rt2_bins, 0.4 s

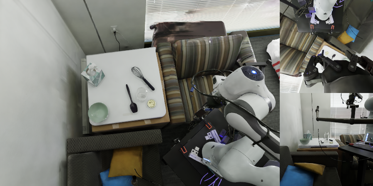R 281 -20 459, -2 25 -97, 2 97 25, 87. Camera 365 315 1299, 22 -18 -96, -65 -76 0

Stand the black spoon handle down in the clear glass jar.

0 152 145 104 122 122 120 1
